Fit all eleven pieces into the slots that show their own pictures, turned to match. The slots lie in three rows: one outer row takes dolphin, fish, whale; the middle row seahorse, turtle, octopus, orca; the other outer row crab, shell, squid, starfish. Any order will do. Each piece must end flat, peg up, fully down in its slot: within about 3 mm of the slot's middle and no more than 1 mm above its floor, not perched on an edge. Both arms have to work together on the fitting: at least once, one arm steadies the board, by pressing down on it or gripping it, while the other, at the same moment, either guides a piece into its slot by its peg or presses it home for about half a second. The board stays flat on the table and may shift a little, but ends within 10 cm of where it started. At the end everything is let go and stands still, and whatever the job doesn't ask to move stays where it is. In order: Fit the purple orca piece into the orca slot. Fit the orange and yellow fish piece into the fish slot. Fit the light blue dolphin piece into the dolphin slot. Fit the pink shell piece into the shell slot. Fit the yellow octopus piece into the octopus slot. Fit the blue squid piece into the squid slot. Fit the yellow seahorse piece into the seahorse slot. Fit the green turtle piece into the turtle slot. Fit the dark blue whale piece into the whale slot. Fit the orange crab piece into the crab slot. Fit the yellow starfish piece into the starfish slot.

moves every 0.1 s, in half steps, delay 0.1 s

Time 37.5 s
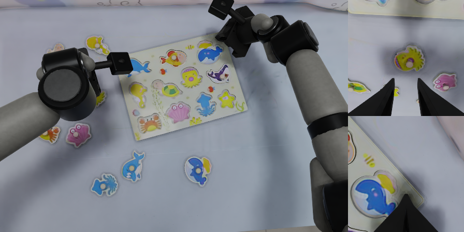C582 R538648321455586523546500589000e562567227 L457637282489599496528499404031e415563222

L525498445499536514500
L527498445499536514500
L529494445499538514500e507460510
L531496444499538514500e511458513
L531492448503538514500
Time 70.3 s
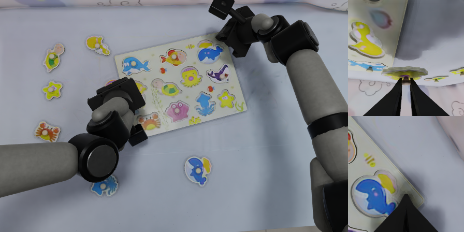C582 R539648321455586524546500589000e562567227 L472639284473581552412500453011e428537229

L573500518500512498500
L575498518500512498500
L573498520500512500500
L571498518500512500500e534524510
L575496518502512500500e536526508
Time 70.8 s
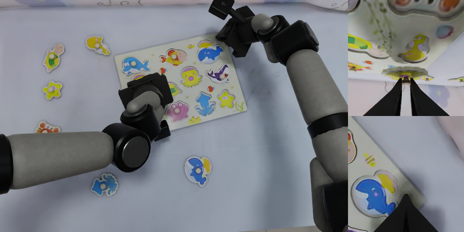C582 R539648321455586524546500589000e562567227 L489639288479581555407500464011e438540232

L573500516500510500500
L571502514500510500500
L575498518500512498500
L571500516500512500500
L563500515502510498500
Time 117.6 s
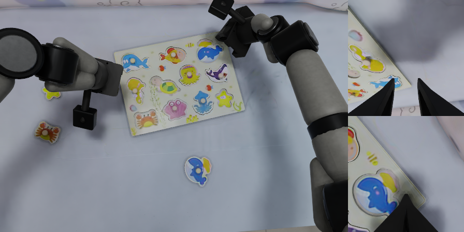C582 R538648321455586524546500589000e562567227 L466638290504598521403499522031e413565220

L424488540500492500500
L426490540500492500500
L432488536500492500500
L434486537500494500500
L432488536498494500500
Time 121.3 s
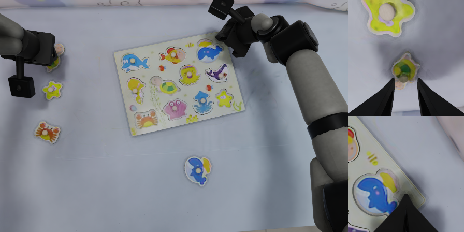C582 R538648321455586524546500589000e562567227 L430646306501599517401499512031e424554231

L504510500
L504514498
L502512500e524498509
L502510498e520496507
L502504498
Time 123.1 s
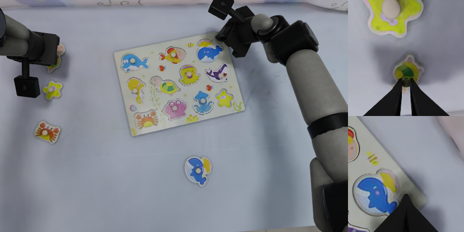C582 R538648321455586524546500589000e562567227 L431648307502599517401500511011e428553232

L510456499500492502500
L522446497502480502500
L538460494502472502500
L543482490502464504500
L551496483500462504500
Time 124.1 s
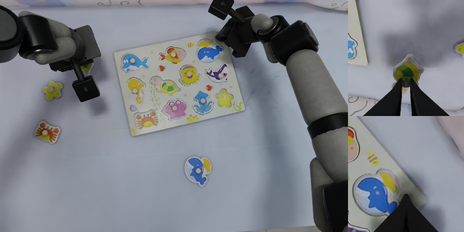C582 R538648321455586524546500589000e562567227 L455638302493598516408500461011e418547227

L565504479498464500500
L565504477498464500500
L573504476498464500500
L573504476498464500500
L573504476498464500500
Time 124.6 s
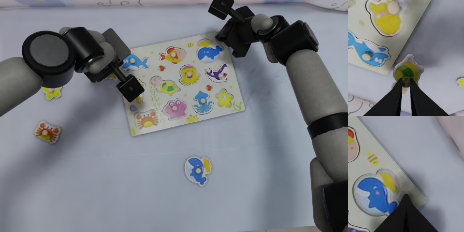C582 R538648321455586524546500589000e562567227 L469639297487598512427499431011e421551228

L573502476498466498500
L573502478500466498500
L571504478500464500500
L573504476498464500500
L575502478500464500500
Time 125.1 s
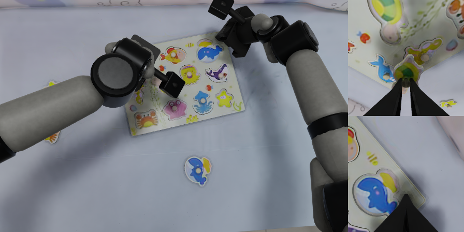C582 R538648321455586524546500589000e562567227 L485639292484598507454499411011e432556231

L565504483500464500500
L561506483500470500500
L547504486500478500500
L534512492500486500500
L522520495500488500500
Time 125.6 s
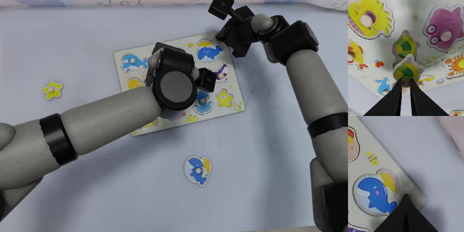C582 R538648321455586524546500589000e562567227 L499639289483598503479499402011e446561232

L516524495500488500500
L516518497500492498500e526500499
L514512501502494498500e522496501
L506510502
L504510506
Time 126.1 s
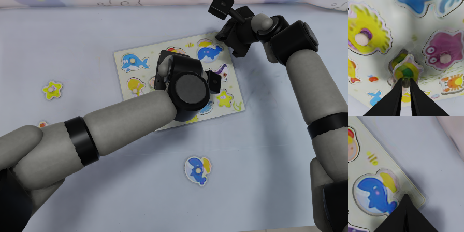C582 R538648321455586524546500589000e562567227 L502644287483599500487498401011e452562232

L502514504
L500516502
L502512500
L502504502
L502502502
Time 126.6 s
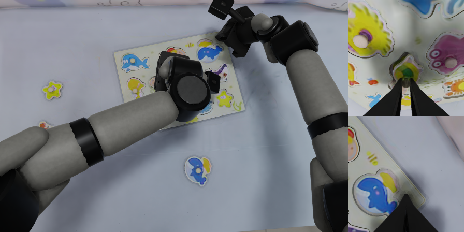C582 R538648321455586524546500589000e562567227 L502646287482598501488498401011e453563232

hold
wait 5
L498502502
L496502502498500496500
L494502506
L490500507500498500500
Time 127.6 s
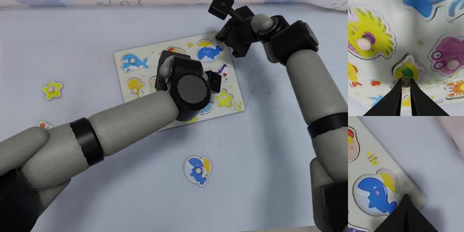C582 R538648321455586524546500589000e562567227 L503646288484599501487499401011e454563232

L498500506
L508500504
L508500502
L502502502
L494504502
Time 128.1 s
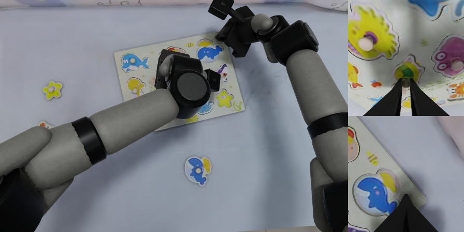C582 R538648321455586524546500589000e562567227 L503647288483599501487499401011e455564232

L492504502
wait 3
L500498500500500500522
L502494500498500502522
L500480500498500502515
L496468502
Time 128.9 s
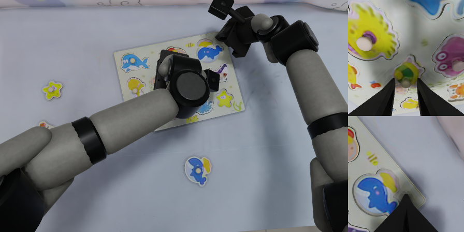C582 R538648321455586524546500589000e562567227 L502648288483598500488498401031e454563232

L496458504500512500500
L492458504500522500500
L482476503500530502500
L478488505502534502500
L478496503502536502469
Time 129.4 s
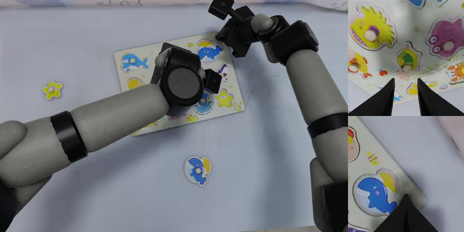C582 R538648321455586524546500589000e562567227 L501641289483599503471498404031e448559233

L478496505502536502469
L480494507502538502483
L480492507502538502500
R500494506 L480492507502536502500
R499486514 L480494507502536502500
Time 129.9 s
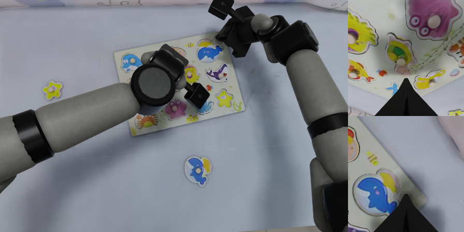C582 R538648321455586524546500589000e562567227 L497641290485598509441498419000e440556233

R503474512 L482494507504538502500
R505460510 L482492505504538502500
R498440492500492494532 L480492507502536502500
R497418482500488492532 L478492509502536502500
R500432494502492494525 L484494507504522502500
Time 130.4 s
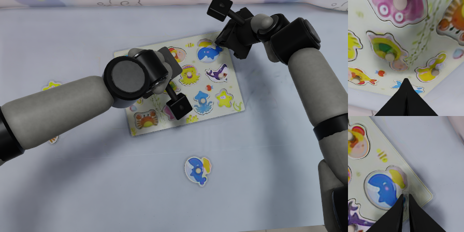C582 R538645317457589517543503590017e565565226 L494641290489598514418499443000e434553232

R503446486503488490506 L484494507504520502500
R496462458499480484500 L486496505502526502500
R488468459499480488500 L486494505502524502500
R492470462501482488500 L481494509504522504500
R496470456501480482500 L482496507502528502500
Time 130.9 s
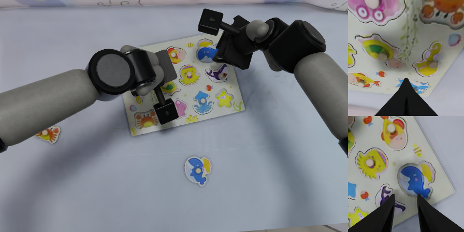C582 R536640305465593508530503595031e573558222 L492641291493598518408500462000e432550232

R492470468503482484500 L484494507502522502500
R492472470503480484500 L480494509504522502500
R494474458503478480500 L484494507504528502500
R494474466503482484500 L484496505502522502500
R492474468505480484500 L482496507502522502500
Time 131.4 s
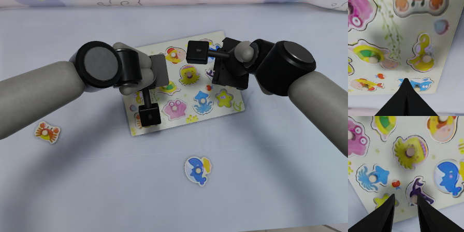C582 R534639290478598499514504599031e578551218 L489641291497598520401500484000e431548232

R494474460507476480500 L484494507502528502500
R490474465505480486500 L484494507502522502500
R490476469507482486500 L487494509504524502500
R494476462509478480500 L490494505504530500500
R488476465507480484500 L490494505502522502500
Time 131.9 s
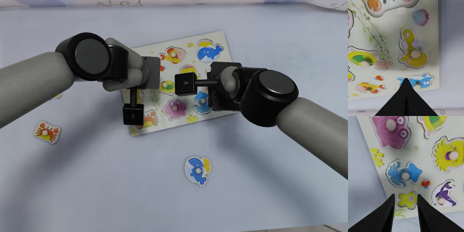C582 R533639276494600496497503600031e580546216 L487641292502598522400501507000e431546232

R486476469509480486500 L490492505502522500500
R492474466511478481500 L485494509504530500500
R486478467509480486500 L490494507504524502500
R482480469509480486500 L488494507502522502500
R484476465511476483500 L494494504502530500500
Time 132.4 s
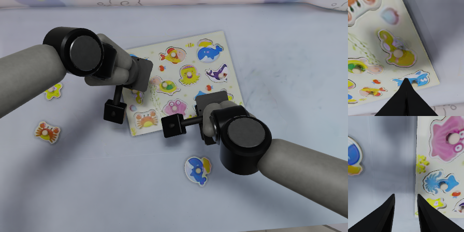C582 R531639262509600498481503598031e580541214 L483641293507597522404500528000e431544232

R478478467509478488500 L492494506504524500500
R474480469511480489500 L490494505502524500500
R480478465515476483500 L488494505502528500500
R474480463511478489500 L488494507504522502500
R474480469511478489500 L492494508504524500500
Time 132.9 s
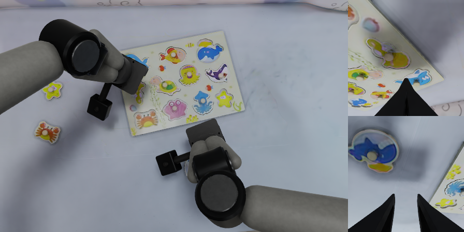C582 R530638247524597505464504593031e578538216 L481641293513597520413501549000e432543232

R479478475517478487500 L492494506502528500500
R476484467511478489500 L490492507502524500500
R473488479510482493500 L494492508502522500500
R477488489512486495500 L496492508504522500500
R479490489510486495500 L496494508504520500500e496502500
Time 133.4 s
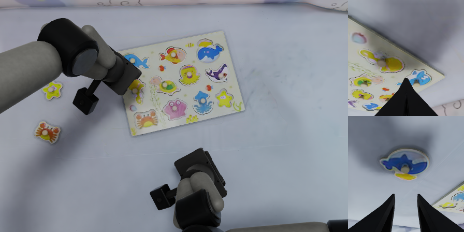C582 R528638236533593515452503588031e572538220 L478641293517597517425502566000e433542233

R480492491508488496500 L498492508504516500500e496502500
R482488505506492500500 L502494504502508498500
R485494513506496502500 L498496502502508498500
R487500517504496502500 L496496504502512500500
R487504515 L494496504502512500500
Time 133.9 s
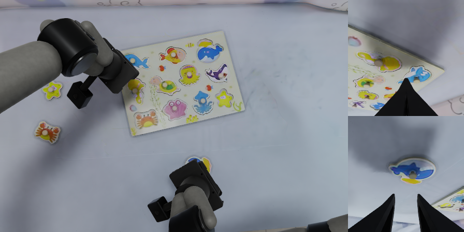C582 R526638233536591520447502585031e567540223 L478640294519597516433501575000e433542233

R487504513 L498496506502512500500
R485504513504498504500 L498496506502512500500
R485500515506498504500 L498494508502510500500
R485496517506498502500 L500494506504512498500
R485492519506496502500 L498492508504516498500
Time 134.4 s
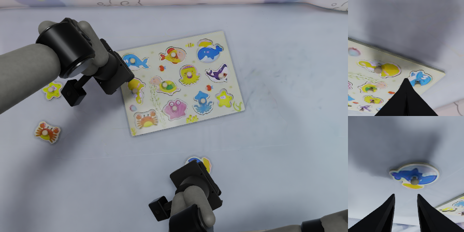C582 R527641232536591519447503585031e567542224 L476641293521597514440502580000e434542233

R487490517504496504500e504500498 L498494506502510500500e516484503
R489490515e506498496 L498494508e516484503
R493492510 L510488509
R494494508 L510490509
R494496506 L508492506
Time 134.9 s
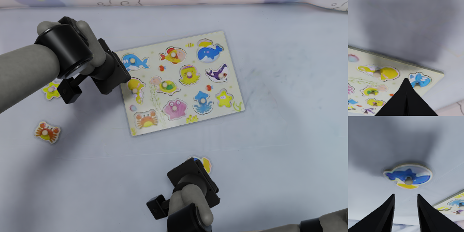C582 R525641234534591521446501584031e567542224 L475642293521597512445501583000e436541233

R496496506 L506492506
R498498504 L504494504
L504496502
hold
hold
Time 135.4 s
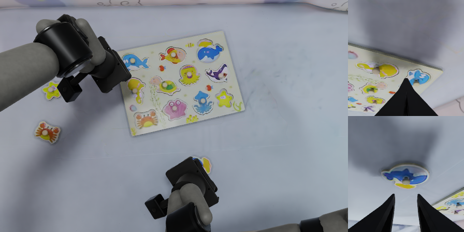C582 R524640234534592521445500584031e567542224 L475641294521597513445501583000e436541233

R502506500502502498500 L502508500
R502514500 L504518498502500498500
R502524500 L506528494
R498528498 L500532494
R496524500 L498528496e520510501
R494514504 L500518498e520502501
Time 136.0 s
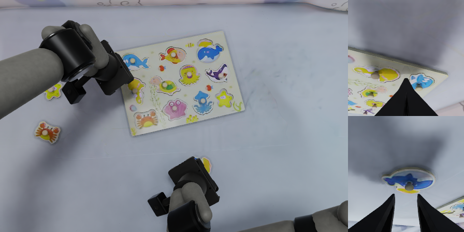C582 R526644234536591521447501585031e567545224 L476645294523596514445501583000e436543233

R494512502 L502512498
R494512504 L502508504
R496512502 L500512500
R494506502 L498510494
R494504502 L499512488
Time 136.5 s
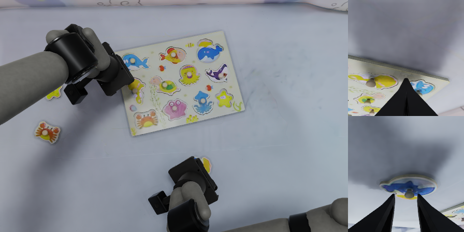C582 R526647234536591521447501585031e566548224 L476647294522596515445499584000e439544233

R494502504 L497510490
R494502504 L498508492
R494502504e504510494 L496506494
R496502504e504510494 L496504496
R500502496 L498504494
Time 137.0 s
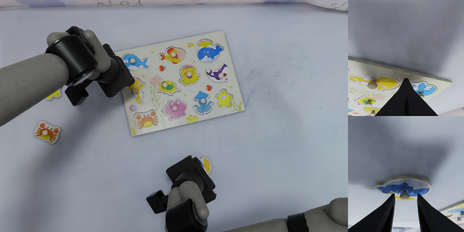C582 R524647235534591523446499584031e566548224 L476648294522596515445500584000e439544233

R504502494 L498504494
L498504496
L498504498
L498504498
hold
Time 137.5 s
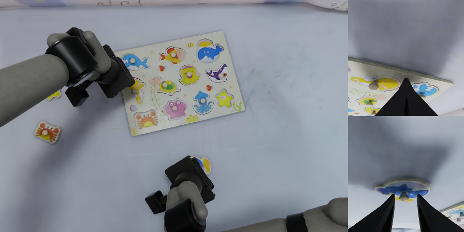C582 R524647235534591523446499584031e566549224 L477648293523596515445500584000e439544233

hold
hold
R504502500
R506504498
R504502498
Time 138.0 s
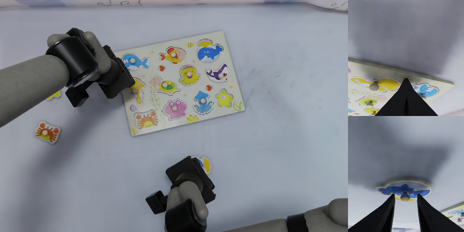C582 R525647235535591522446500584031e567549223 L477648293523596515445500584000e439544233

hold
R500500502500500500476
R500500502500500500476
R498500502500500500488
hold
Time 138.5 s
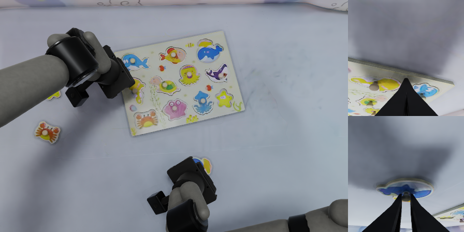C582 R525647234535591522447500585012e567548223 L477648293523596515445500584000e439544233

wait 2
R500486500500500500505
R502472500
R501456514500492500500
R504448532502484500500
R511460557502474498500
R514478569502468498500
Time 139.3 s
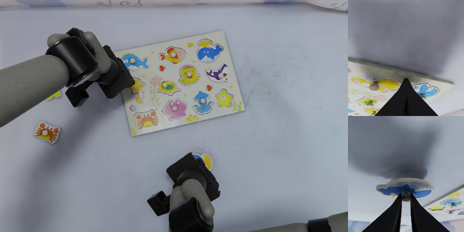C582 R525640238532592524439500579012e569541222 L477648293523596515445500584000e439544233

R518490577504466498500e527460473
R516492579504466500500e525468475
R514494575504464500500
R514494575504464500500
R510492579504464500500
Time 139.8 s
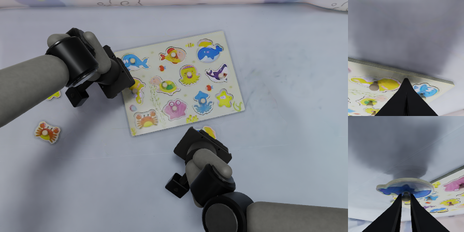C582 R528639255523591533417501555012e574531217 L477648293523596515445500584000e439544233

R508490581504464500500
R506492578504462500500
R504492576504462500500
R504494574502462500500
R498492576502460502500
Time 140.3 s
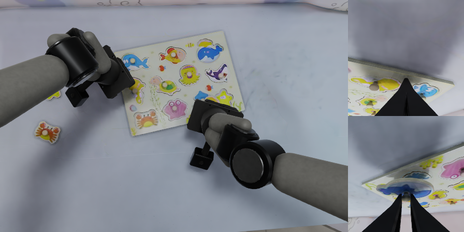C582 R531639273511591540403501526012e573527218 L477648293523596515445500584000e439544233

R498492576504460502500
R500494574504462500500
R496498570502462500500
R492500568500462502500
R494500568500460502500
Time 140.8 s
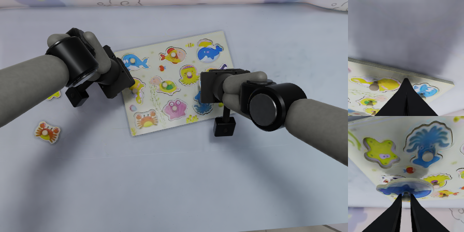C582 R534637292497591542400501492012e568527223 L477648293523596515445500584000e439544233

R495502566500460502500
R495504562500464502500
R489504554500468502500
R486506537498476502500
R487516523498482502500
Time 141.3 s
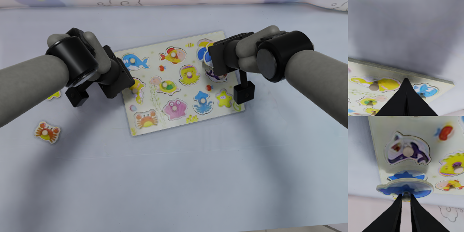C582 R536637308485590540407501463012e559533230 L477648293523596515445500584000e439544233

R487522517500486502500
R489524513500488502500
R487520511500490504500
R485512511500492504500
R486512505
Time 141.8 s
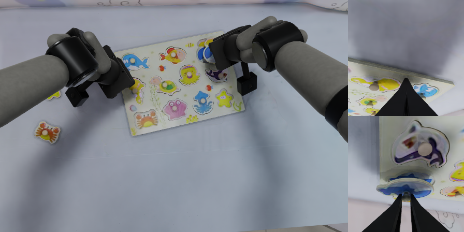C582 R536642312481591537411500454012e553540233 L477648293523596515445500584000e439544233

R486512501e506516500
R488512501e510516499
R494514496
R506518494
R504510498
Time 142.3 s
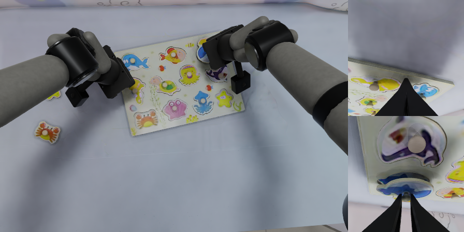C582 R533644313478590537412498452012e552543234 L477648293523596515445500584000e439544233

hold
R496498502
R494498502
R494498502
R496500502
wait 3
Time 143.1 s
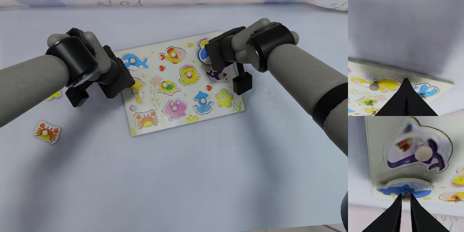C582 R534645312479591537412499452012e552544234 L477648293523596515445500584000e439544233

hold
R496508500500504496500 L500502500
R490514499498506496500 L502504500
R488512497498504498500 L502504498
R486506497 L500504498
R496504498 L500504498
R496504496 L500504498
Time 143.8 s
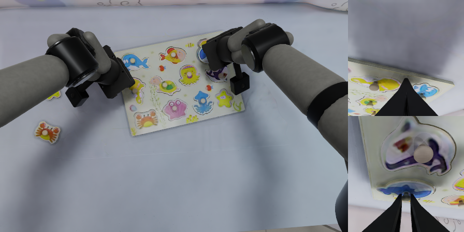C582 R534646313482591538411502454012e551545234 L477648293523596515445500584000e439544233

R490504495 L500504498
R492504500 L500504498
R492504506 L500504498
R492506506e496514502 L500504498e510496501
R492508498e506512498 L498504498e510496501
R497510490 L498504500
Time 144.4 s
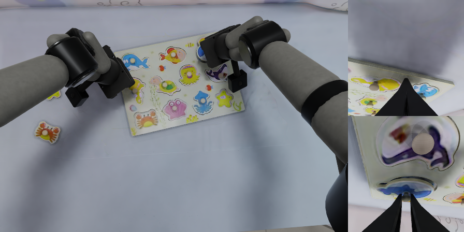C582 R533646315482591538411501455012e550546235 L477648293523596515445500584000e439544233

R499508490 L500504498
R500508492 L500504498
R498508494 L498504498
R498508492 L498504498
R502508492 L498504498
R498508494 L498504498
R498508494 L500504498
R500506494 L500504498
R500504494496500498500 L500504498
R498500492496498498500 L498504498
R501502490 L498504498
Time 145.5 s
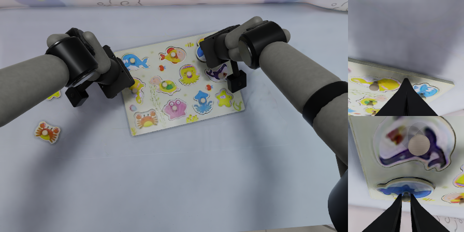C582 R532646314482591537411501455012e551546235 L476648293523596515445500584000e440544233

R505502490 L498504498
R498500494 L500504498
R490500495 L500504498
R490500497 L500504498
R496500496 L500504498
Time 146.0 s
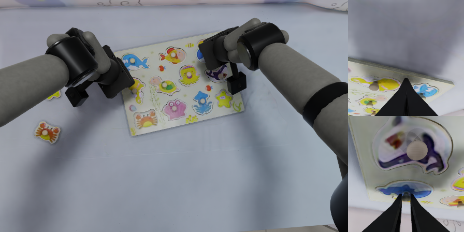C582 R532647313483591537411502454012e552546234 L476648293523596515445500584000e440544233

R500502496e512506497 L500504498
R498502496e510506497 L500504498
R496504496 L500504498
L500504498
L500504498
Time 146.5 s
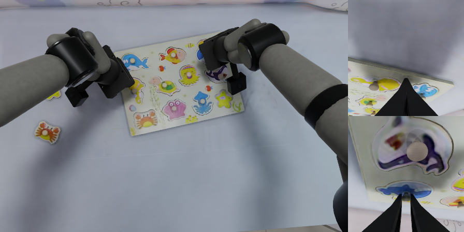C582 R532647313483591537411501455012e553547234 L476648293523596515445500584000e440544233

L500504498
L500504498
L500504498
R496500498 L500504498
L500504498
L500504498
R500500498500500500521 L500498506
R498500498500500500521 L501490514
R498482502502502500515 L501478512
R498464506 L500468506
R517458485496504496500 L488444499502492504532
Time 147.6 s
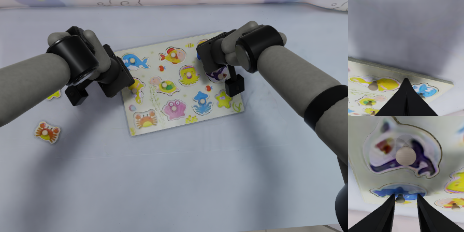C582 R530647311482592535412500453031e554546233 L477648293523596514446501584000e440543233

R538452468490508491500 L478426497500486506532
R553468451487512489500 L462440494497482510525
R553480449487512489500 L456462490497478512506
R547488448487512489500 L463476484495478510500
R545488448485512489468 L467484480494480508500
